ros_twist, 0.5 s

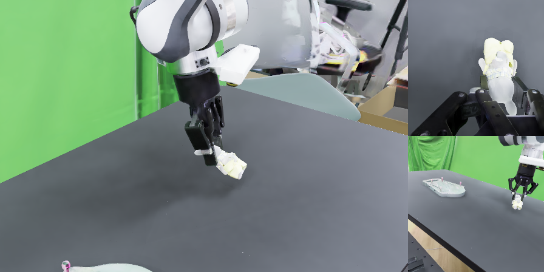R 592 -172 65, -20 -11 -97, -42 91 -1, 32. Camera -41 546 566, 61 -66 -44, -74 -68 0

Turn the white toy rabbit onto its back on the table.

twist: {linear: {x: -0.004, y: 0.041, z: 0.025}, angular: {x: 0.32, y: -0.46, z: 0.44}}
gripper: {position: 0.000}
